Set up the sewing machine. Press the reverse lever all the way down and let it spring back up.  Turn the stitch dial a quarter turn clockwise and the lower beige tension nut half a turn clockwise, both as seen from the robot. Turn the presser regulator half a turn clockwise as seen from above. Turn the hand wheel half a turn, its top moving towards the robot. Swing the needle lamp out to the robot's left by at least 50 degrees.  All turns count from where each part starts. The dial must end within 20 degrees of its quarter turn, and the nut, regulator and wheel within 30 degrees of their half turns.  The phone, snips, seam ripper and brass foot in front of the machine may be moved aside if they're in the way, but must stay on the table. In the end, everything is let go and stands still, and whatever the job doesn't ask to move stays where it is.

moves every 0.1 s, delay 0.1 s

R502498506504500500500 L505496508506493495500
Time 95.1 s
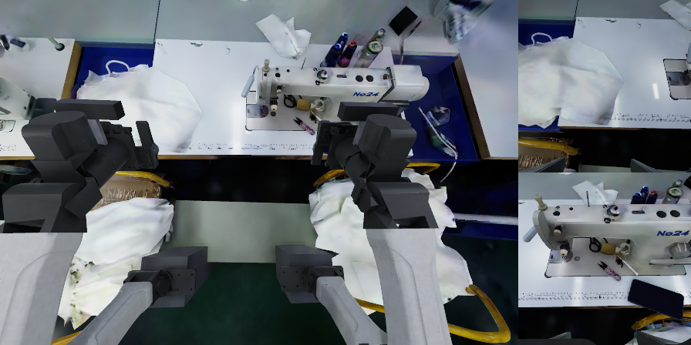C576 R547621296500566575600499500073 L431624294499567574600501500074

R504496513507499500500 L511493517511487489500
R512501519511500500500 L528496523517481481500
R519509521512501500500 L541504524520478475500
R527520522512502499500 L557512526522477467500
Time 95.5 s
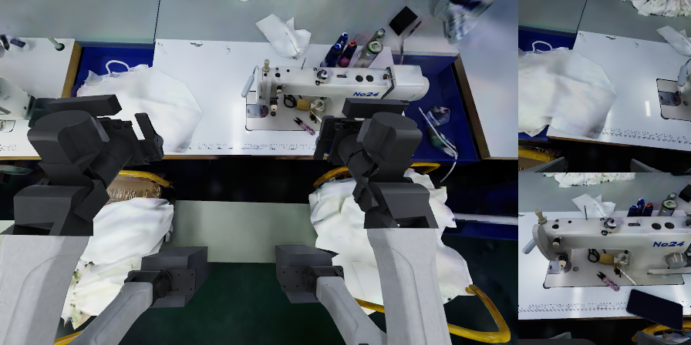C576 R549620300501559580600500498073 L436621298498559581599490509074

R530523525513501499500 L565512530525475460500
R534524530515502498500 L574510533528475453500
R536525533517502497500 L579508535530476448500
R537531536516502497500 L582515535528478445500
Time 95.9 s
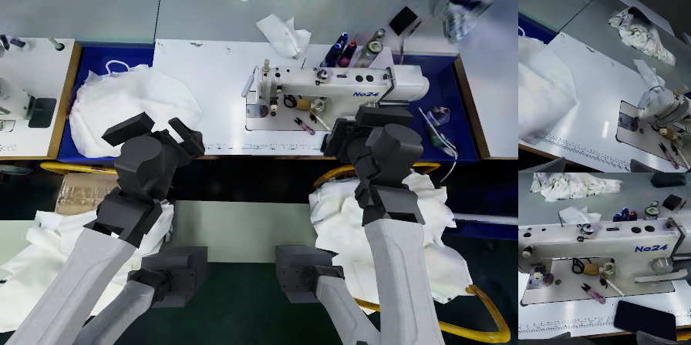C576 R560628306507550586600500492073 L461628304502541591587454519074

R537535536515502497500 L581521532526481444500
R536537536514502497500 L577526530523484446500
R534536535513502497500 L572526528522486448500
R529536533511502498500 L564523528520489453500
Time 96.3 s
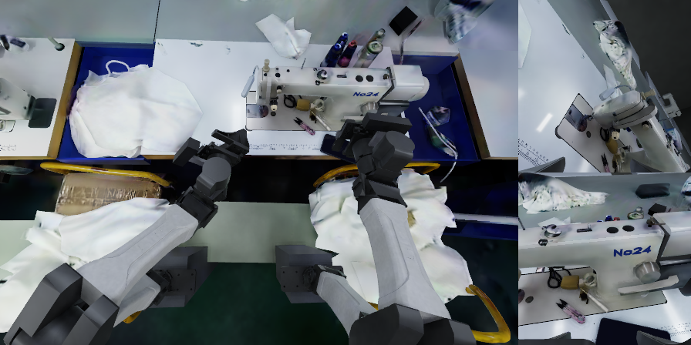C576 R573641316513541590599500486073 L490644312505524597555418518074

R525536531509502498500 L559519529518491457500
R517534529507501499500 L548505532517493462500
R512532528504500500500 L538501531515494468500
R506526533 L523500532511494475500
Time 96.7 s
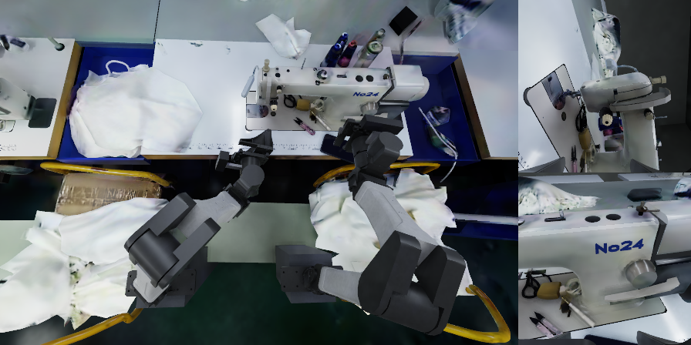C576 R581655325516536592598500482073 L511657321505511599523403509074

R503519540 L515506533508494482500
R500511540504499500500 L508509529505495487500
R497510535 L504512525503495491500
R496508521 L498514516500496496500
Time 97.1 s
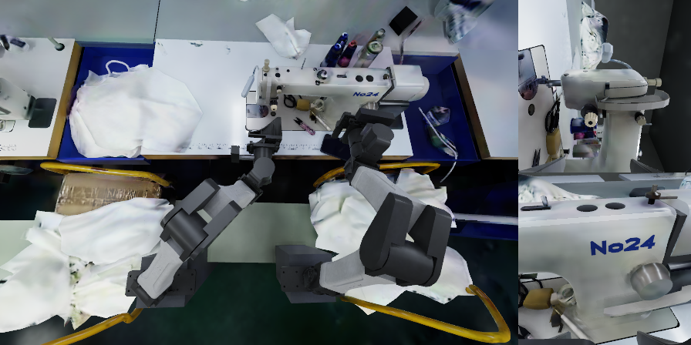C576 R583661336516534593599500484073 L520656331503499600503400499074

R498508509 L494515509499496498500
R500509501 L493516503498497500500
R500509500 L494517501497497501500
R500509500 L495517501497498501500
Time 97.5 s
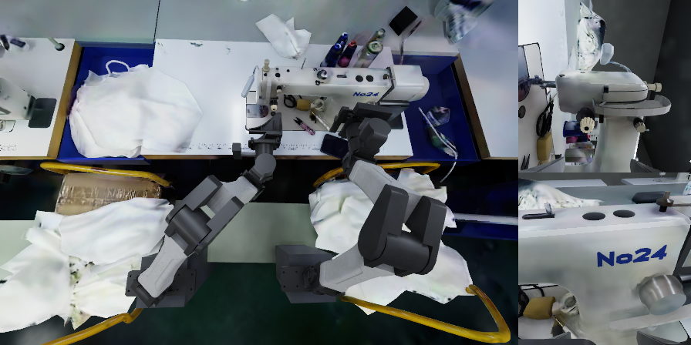C576 R582661340515532594599500484073 L520655334501497600499400497074

R500510500 L495517501497498501500
R500509500 L496516500497498502500
R499507500 L497512500
R499502500 L498506500
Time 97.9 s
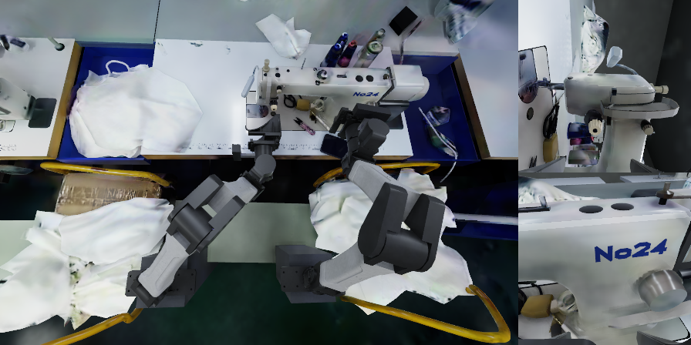C576 R582663340516534593599500483073 L519658334500499600499400499074

L499503500
L500502500
hold
hold
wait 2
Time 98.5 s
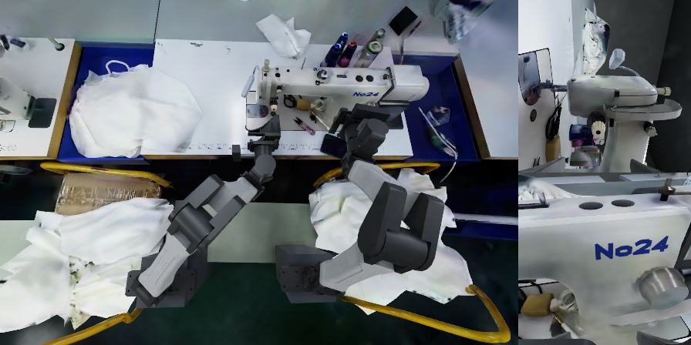C576 R582663340516534593599501483073 L518659334499500600500400500074

hold
hold
hold
hold
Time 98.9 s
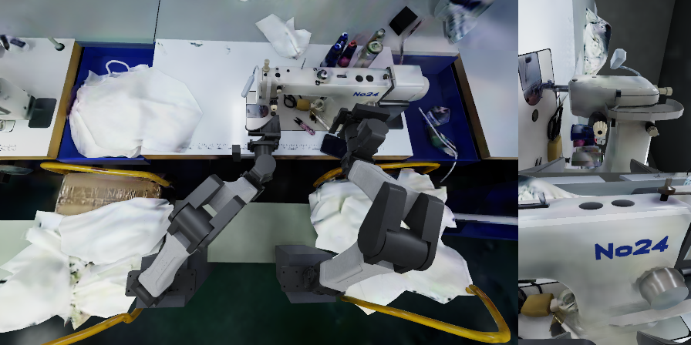C576 R582663340516534593599501483073 L518659334499500600500400500074

R500502508 L501501504500501500500
R500504515499500500500 L501503508499502500500
R500507523500500500500 L501504517499502499500
R499513525499500500500 L501504523499502498500
R499524516 L502504526499502498494
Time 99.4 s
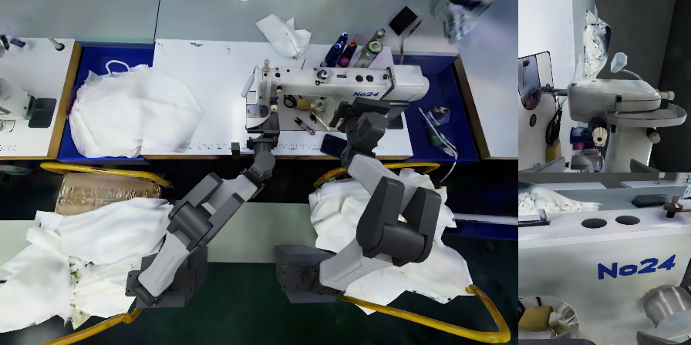C576 R582661346515530594599500484073 L517659338498500600500400500074

R500531508497501500500 L502503526499502498494
R501537499496501501500 L503502521499502498492
R501539496496501501500 L504502516499502498500
R500539494495501502500 L505504508499503499460
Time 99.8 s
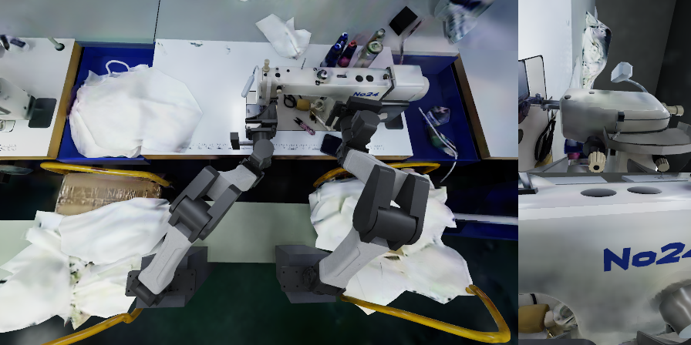C576 R581669350515532593599500484073 L516659347496500600497400500063

R499546489493501503500 L506505503499503500460
R497555483488501504500 L506505500499503500460
R495561478485501505500 L505504500500503500480
R493564472482501507500 L505502500500502500490
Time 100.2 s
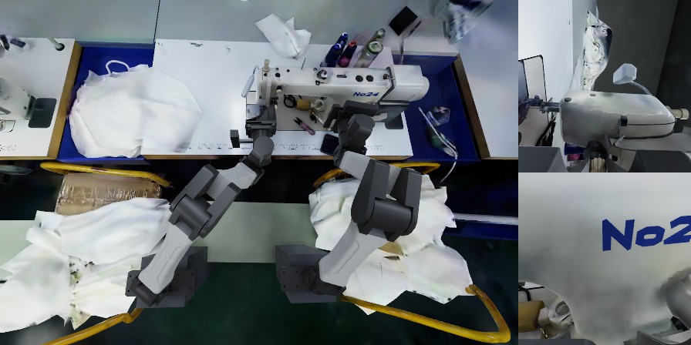C576 R582674351516531594599500484073 L516659348497501600497400501019

R491570467479501508500 L505502500500502499490
R488580457473501510500 L505504501500502504490
R484591448468501512500 L505507501499502509490
R485585449469501512500 L504508501499502521490
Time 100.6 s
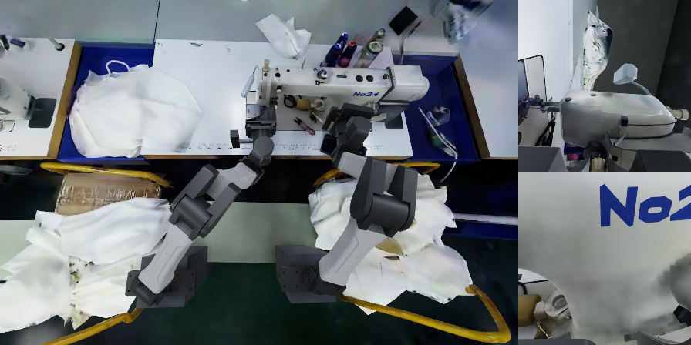C576 R582678350516533593599500483073 L516659348497501600497400500019

R486578450471501511500 L503510501498502533490
R491544465479500507500 L502511500496502547490
R496511479487500504500 L501512500495501558490
R498479484491500502500 L499512500493500569490
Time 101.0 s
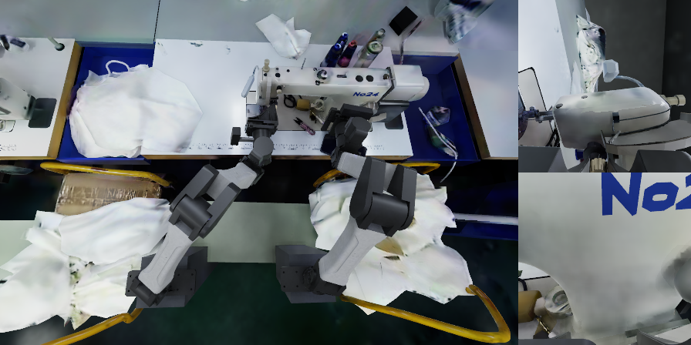C576 R581679350515534593599500483073 L516659348497497600521402498019

R500450490497500500500 L498513500492500576490
R502434487502497496500 L496512500491500583490
R503429485507494492500 L495511500491499587490
R512448481511488480500 L495510499491499590490
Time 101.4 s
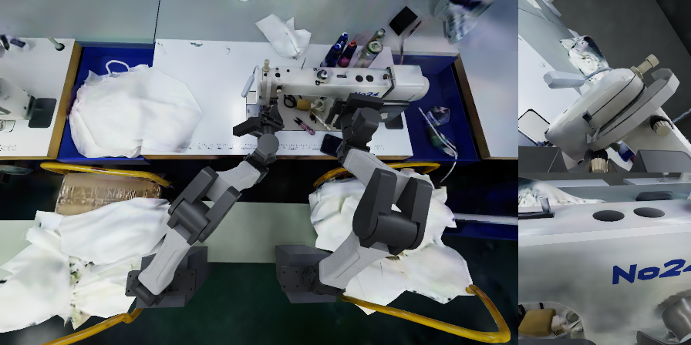C576 R580661350514530594599499485073 L516658348496496600575434500018

R520467479514483470500 L494508499491499591490
R537498474514482462500 L494507499492499591490
R550514472515483457500 L494506499494498589490
R550521477513487463500 L495505499495498587490
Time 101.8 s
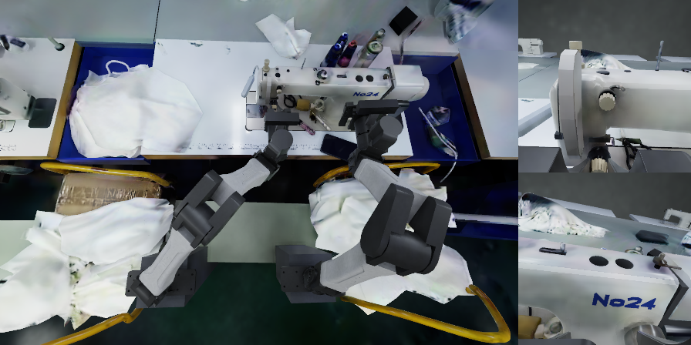C576 R589650344508514599597476496073 L517658348498498600599511502018

R543526481510490470500 L495503499496498584490
R519514494507492480500 L495503499496498579490
R501502506506493486500 L496502499497498575490
R492493518505493491500 L496502500497498568490
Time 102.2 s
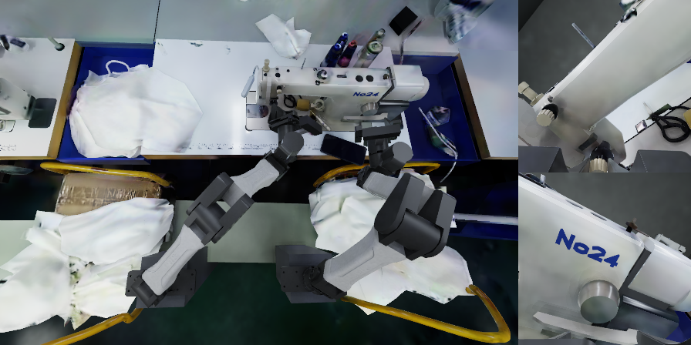C576 R604660338506506600589454498073 L518658348500499600564577501018

R492490527505495493500 L497503500498498562490
R494494525504496495500 L497504500498498550490
R496500519502497497500 L497505500498498541490
R498507509499499498460 L496505500498498527540
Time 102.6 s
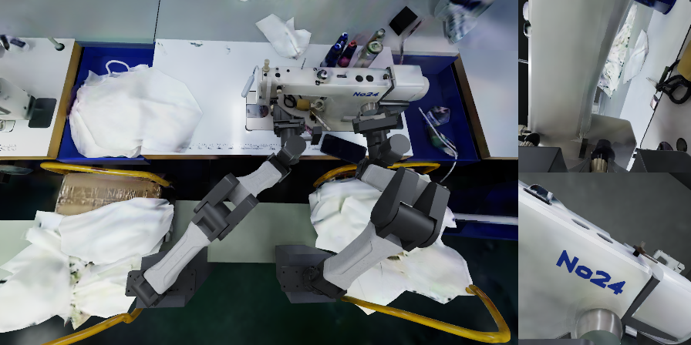C576 R602655347501499600586449499073 L518659348501499600514599500018

R501509503498499499460 L496504499499498516540
R499511500497499504474 L496503499499498509540
R499510499498500510482 L497500499500499505527
R497510499497499526482 L496498499501498502509
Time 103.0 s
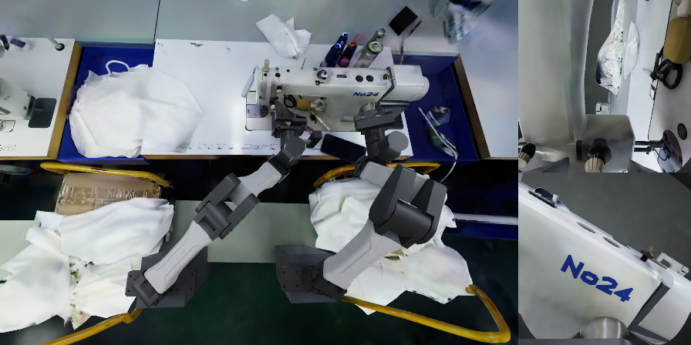C576 R601656349498499600586449501052 L518660348501501600498600499066

R496510499497499541482 L495497498501498500506
R495508499496498558490 L495495489501498497500
R494507499496498569490 L494492481501498495500
R494505499496497577490 L497487471500500489500
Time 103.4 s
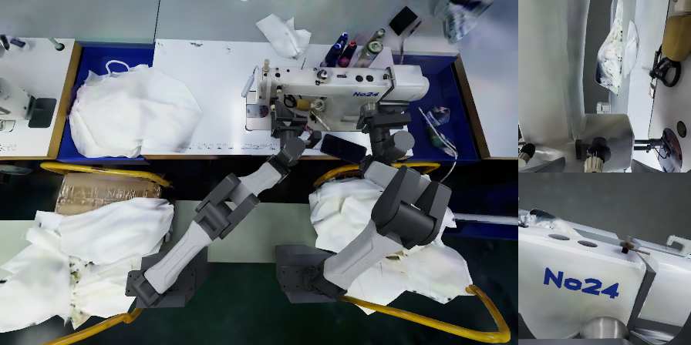C576 R601656349499499600599483501052 L517662347500502600496600498074

R495504499497497582490 L502471467501501483500
R495504499497497580490 L507451470502506469500
R496504499497497576490 L508445474501510460500
R496505499497498562490 L498439480497513451500
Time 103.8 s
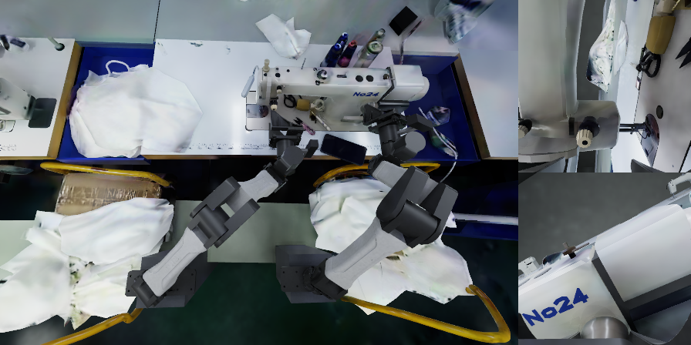C576 R603656349500499600585553501052 L516662339503507600507600493074

R497507499497498550490 L492438483494515446500
R496507499498498533523 L488442486489516444500
R496506499498498521523 L488448489486516444500
R495504499498498511521 L493459496482517447500
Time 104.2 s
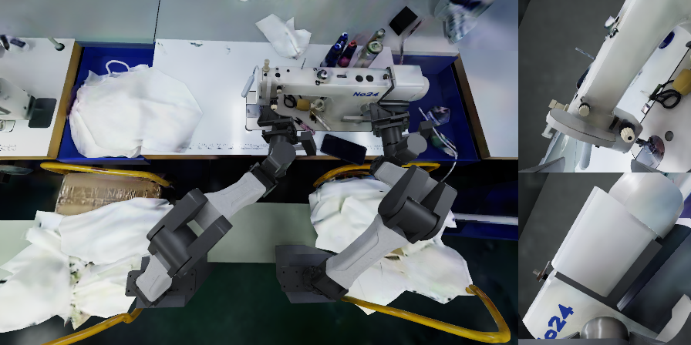C576 R604656349501499600554584501064 L511644334518508598551584484074

R495502498499498504500 L499470501479518450500
R496500488499498498500 L499476513478516455500
R497497477499497494500 L496476523478514459500
R500495465498498488500 L497472531484510467500
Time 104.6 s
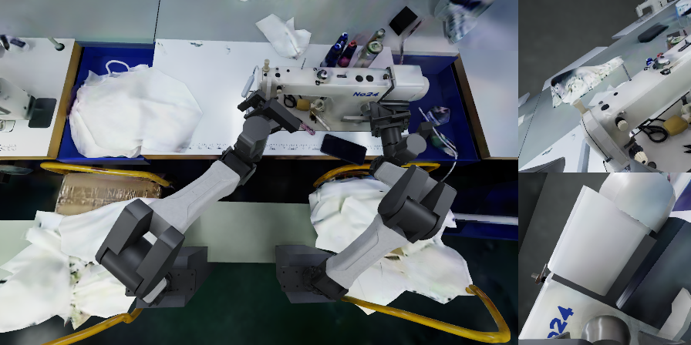C576 R603657348500500600549587500075 L506634339533512594581548466074

R504486459498498482500 L499469533490508474500
R519480465499499473500 L509486528493507484500
R529480473499500467500 L516509523492506492500
R544482481497501461500 L523525520492505498500
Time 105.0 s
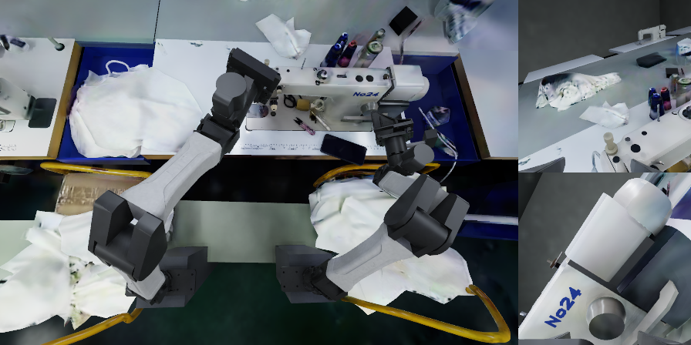C576 R605654338500502600562578499074 L501621353538507592589523461074

R556484484496502457500 L524527521493504500500
R567480488496503455500 L523519521496502499500
R572475488497503454500 L522515519497502500500
R562479490496503459500 L519511513
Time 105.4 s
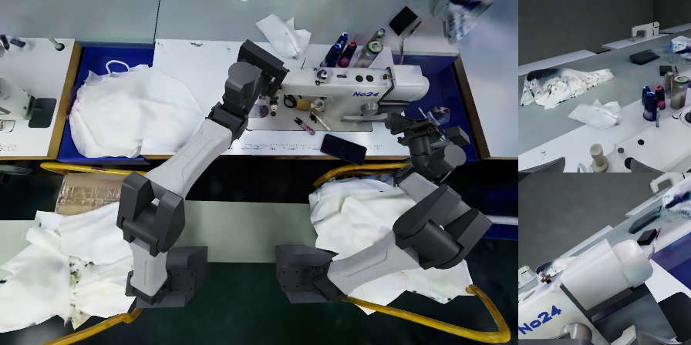C576 R624647335506502600588547494074 L508627362541510590588520457074

R550487491494502465500 L517507508499501499500
R531500502493501474500 L512502502
R519507512492499480500 L509499499
R508511521494498486500 L508497497
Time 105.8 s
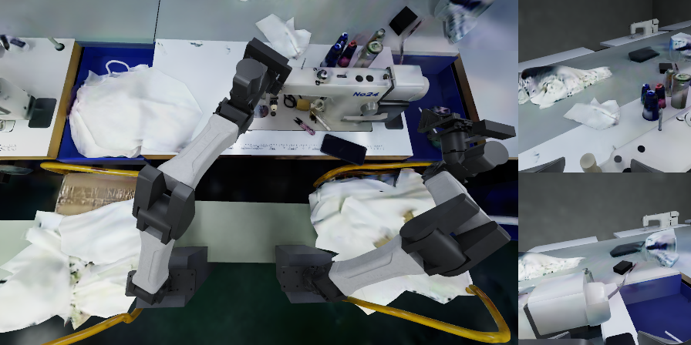C576 R641636334511498599599512489074 L511631365542511590588520457074

R503512525495497490500 L507497497
R499515517495498495500 L507497497
R500516508495499498500 L506498498
R502516499496501500500 L503498499
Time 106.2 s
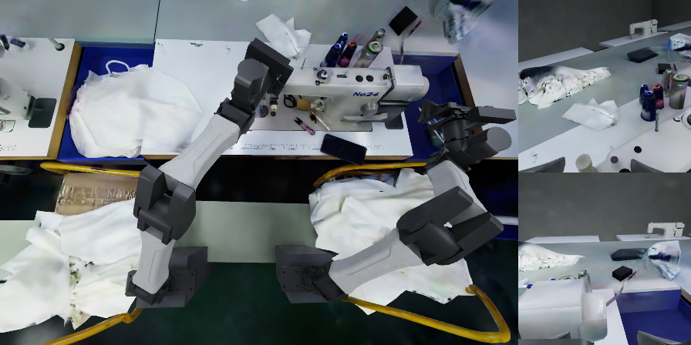C576 R641635342507499600600501493074 L512630365543511590588519456074

R504514498497501501500
R505513498497501501500 L498501501
R505513497497501501500 L498501501
R503512498 L498501501
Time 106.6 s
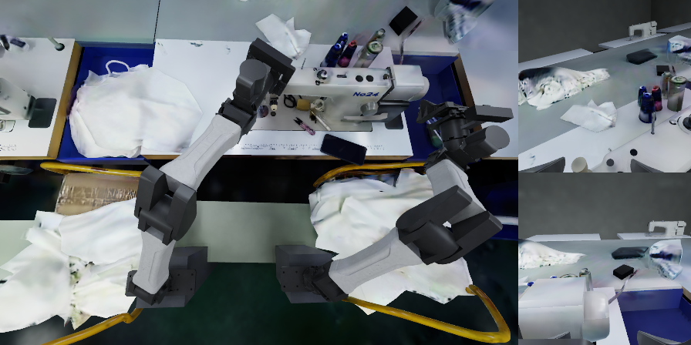C576 R641636342507500600600500493074 L513630364543511590588519456074

R503509498
R503505498
R502502498
R502500498
